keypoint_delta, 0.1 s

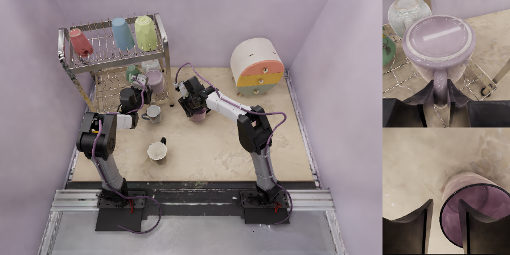R 1 885 581, -35 85 39, 75 0 66, 36. L -206 832 676, 31 16 94, 95 1 -32, 16. Camera 954, 1 87 49, 100 -1 0

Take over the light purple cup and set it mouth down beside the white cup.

R500509498505501501498501495 L500516499484506505516506495
